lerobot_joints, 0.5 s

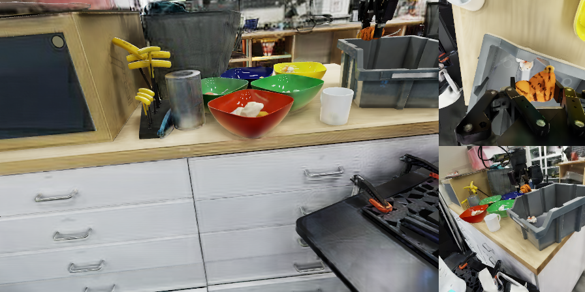R joints -2 -10 -19 -127 -7 117 90, 455 -189 210, -2 -1 -100, 95 -32 -2, 56. Camera -103 572 305, 81 -33 -48, -42 -91 -7
{"j1.pos": -2.0, "j2.pos": -10.2, "j3.pos": -18.8, "j4.pos": -127.3, "j5.pos": -6.6, "j6.pos": 117.1, "j7.pos": 90.1, "grip.pos": 63}

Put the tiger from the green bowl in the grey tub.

{"j1.pos": -5.6, "j2.pos": -12.4, "j3.pos": -23.3, "j4.pos": -131.3, "j5.pos": -7.5, "j6.pos": 120.2, "j7.pos": 82.0, "grip.pos": 18}
